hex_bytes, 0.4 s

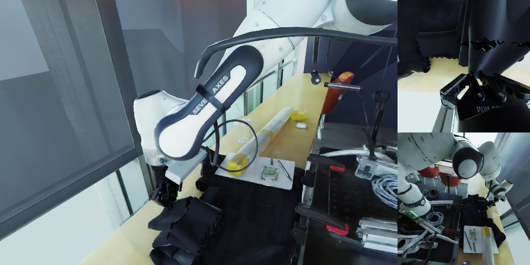R -123 437 448, 2 100 -3, -47 -2 -88, 21. Camera 515, -4 41 91, 100 9 0

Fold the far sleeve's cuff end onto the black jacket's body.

7FD7F58018028038027BA
